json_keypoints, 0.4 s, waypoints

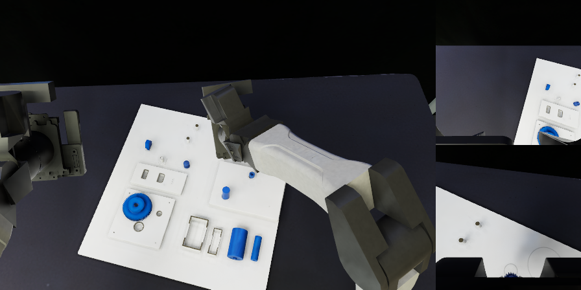R 423 -56 59, 63 5 -78, 10 -99 1, 18. L 337 251 219, 71 1 -70, -1 -100 -2, 73. Camera 2 10 820, 49 -5 -87, -9 -100 0
{"right": {"points": [347.6, -61.9, 152.1, 421.1, -36.9, 58.7, 424.9, -74.6, 59.2]}, "left": {"points": [251.7, 249.5, 303.3, 336.8, 204.2, 217.9, 337.4, 297.4, 220.0]}}

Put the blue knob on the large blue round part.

{"right": {"points": [286.9, 38.4, 182.2, 344.6, 94.8, 92.8, 356.7, 78.9, 92.8]}, "left": {"points": [251.8, 249.5, 303.4, 336.7, 204.2, 217.8, 337.3, 297.4, 219.9]}}
